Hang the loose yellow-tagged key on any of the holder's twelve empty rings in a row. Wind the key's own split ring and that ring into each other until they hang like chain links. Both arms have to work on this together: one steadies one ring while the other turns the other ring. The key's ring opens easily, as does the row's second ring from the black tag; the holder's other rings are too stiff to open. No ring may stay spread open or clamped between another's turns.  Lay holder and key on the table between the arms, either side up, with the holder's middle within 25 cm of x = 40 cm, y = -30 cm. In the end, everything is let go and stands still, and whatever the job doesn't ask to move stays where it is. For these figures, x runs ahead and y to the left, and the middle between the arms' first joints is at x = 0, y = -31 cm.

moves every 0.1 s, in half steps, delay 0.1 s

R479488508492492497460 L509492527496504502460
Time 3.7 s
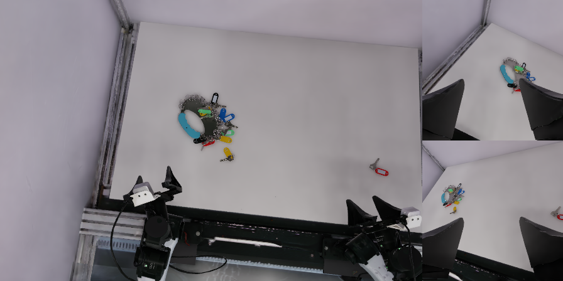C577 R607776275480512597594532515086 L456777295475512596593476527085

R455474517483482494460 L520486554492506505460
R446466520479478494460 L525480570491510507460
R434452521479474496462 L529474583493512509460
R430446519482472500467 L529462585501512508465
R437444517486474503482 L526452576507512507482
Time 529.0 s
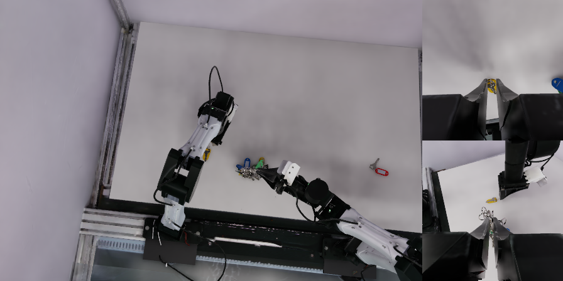C577 R534791298415513551551500586001 L499837329504600504588498453011

L481502476489496511500
L482502478489496511500
L484502480491498509500
L491502487495498507500
L495502492
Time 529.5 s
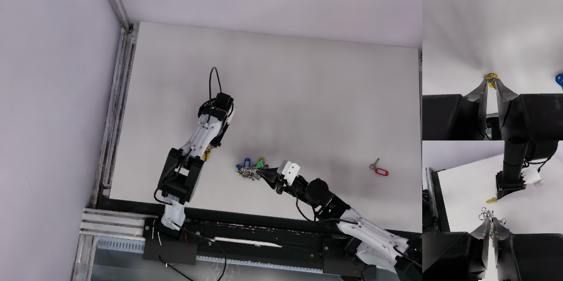C577 R534791298415513551551500586001 L497836326501600500589500454011

L498502496
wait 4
L502504500
L502506500
L502508500
L500508500
L500510500
L500510500
L500512500
L500512498
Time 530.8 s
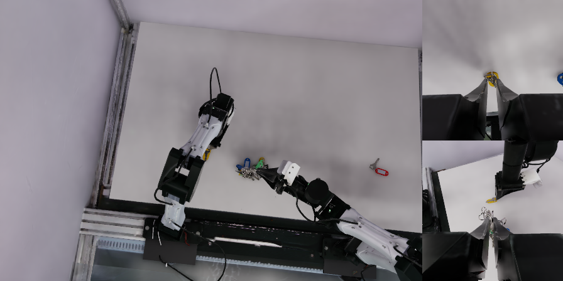C577 R534791298415513551551500586001 L496837326499600500589501454011

L500510498
L500510498
L500510496
L500510496
L500508496
L500506498
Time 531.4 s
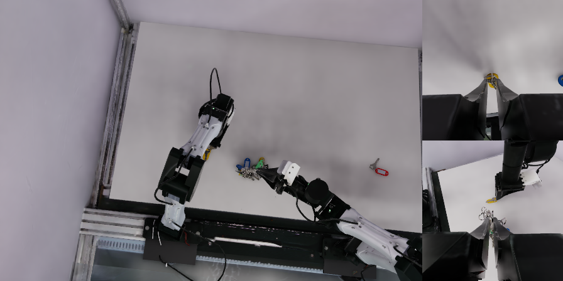C577 R534791298415513551551500586001 L496838326499600500589501454011

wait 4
L500500500
hold
L500500500
L500498502
hold
hold
hold
L500496502
L502496502
L500496502500500500489
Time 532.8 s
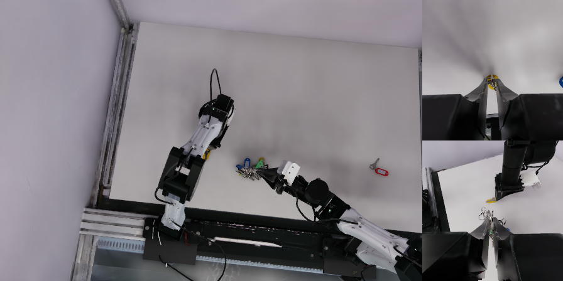C577 R534791298415513551551500586001 L496838326499600500589501454011

L500496502500500500489
L500496502500500500495
L500496502
L500498502
L502498504
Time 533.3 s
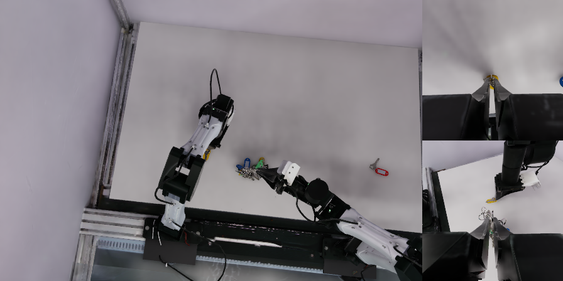C577 R534791298415513551551500586001 L496838325499600499589501454003

L502498504
L502498504
L500496502
L500494500
L500490500
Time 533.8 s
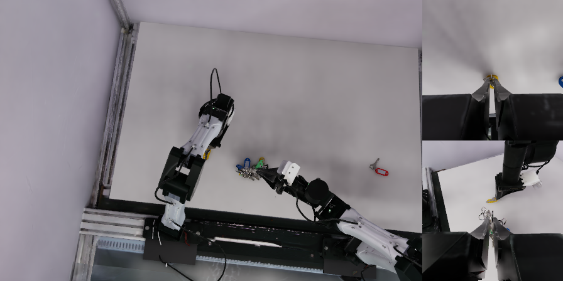C577 R534791298415513551551500586001 L496838326499600499589501454003

L500486500
L500486500
L500486500
L500488500
L500490500
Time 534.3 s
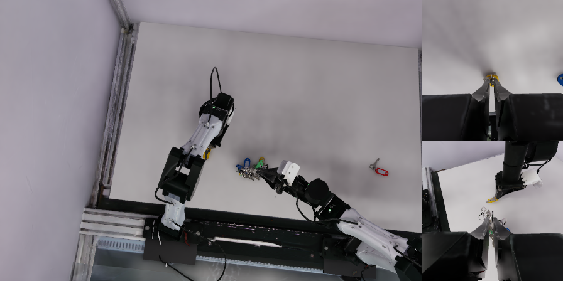C577 R534791298415513551551500586001 L496837326499600499589501454003

L500490500
L500492500
L500492500
L500492502
L500492502
L500492502
L500492502
L500494502
L500494502
L500494502
L500496502
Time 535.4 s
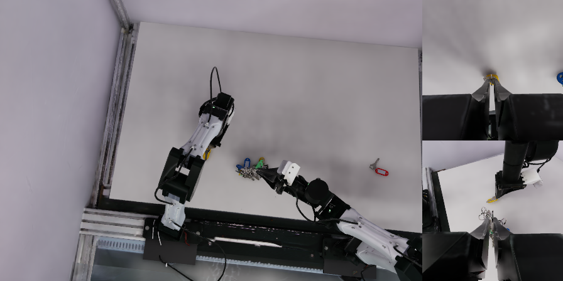C577 R534791298415513551551500586001 L496836326499600499589501454003

hold
hold
hold
L500478498
R500500500 L499456494
R500498502 L501428490
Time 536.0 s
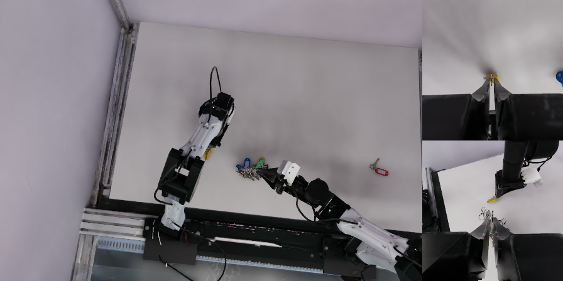C577 R534791298415513551551500586001 L496834326499600499589501454003

R500498500 L502410484
R498496500 L505404473502500498497
R498494500 L506406461502500498497
R500494502 L502432462
R500494502 L506436457504500496497
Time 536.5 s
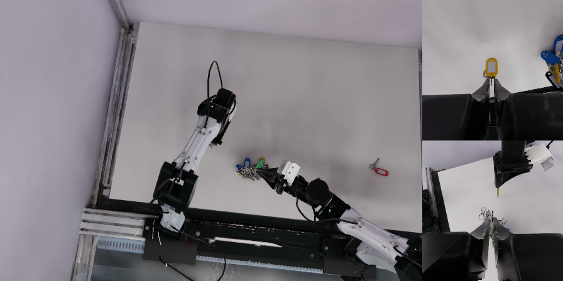C577 R534791298415513551551500586001 L498816324501600505589501454003

R500494502 L512438457509500493497
R498494500 L512446461509500493497
R498494500 L519444452513502491497
R498494500 L520452446511500491497
R500494502 L519468452507500493497
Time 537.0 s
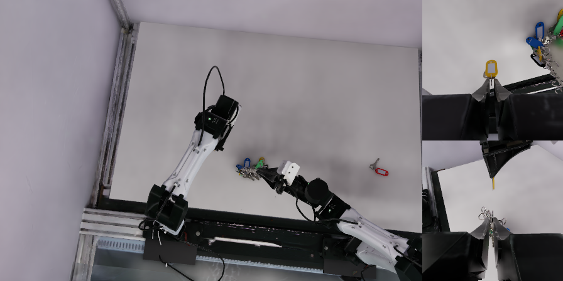C577 R534791299415514550551500586001 L500803318507599515588501452003

R500494500 L522470445509500493497
R500494500 L526472443511498493497
R500494500 L523484449510498495497
R500494500 L529482449515498492497
R500494500 L531482449519496492497
